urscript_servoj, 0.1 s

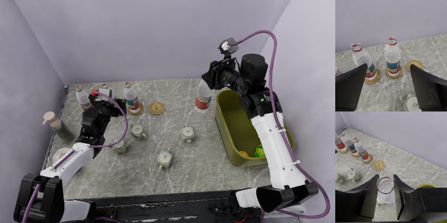R joints 9 80 100 -34 -20 -4, 390 -184 438, 84 48 -24, 49 -87 -1, 28. L joints -15 80 45 34 -1 0, 438 191 262, 97 -25 -1, -25 -97 1, 84. Camera -124 -5 955, 57 -4 -82, -6 -100 0
servoj([0.1497, 1.4030, 1.7409, -0.5904, -0.3533, -0.0633]) # right
rq_move(171) # right
servoj([-0.2586, 1.3931, 0.7809, 0.5995, -0.0133, 0.0003]) # left
rq_move(3) # left

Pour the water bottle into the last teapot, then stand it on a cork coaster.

servoj([0.2333, 1.4078, 1.7189, -0.5481, -0.3442, -0.0642]) # right
rq_move(185) # right
servoj([-0.1920, 1.2679, 0.7294, 0.4862, 0.2034, 0.0203]) # left
rq_move(1) # left
